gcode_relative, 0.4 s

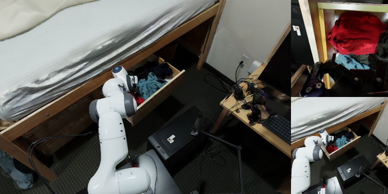R 615 -400 -454, -5 -26 -96, 96 25 -12, 85. Camera -222 15 855, 48 -30 -82, -53 -85 0

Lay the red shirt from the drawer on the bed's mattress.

G91 G1 X4.7 Y-15.4 Z-39.6 A-4.0 B0.5 C0.8 S37.8
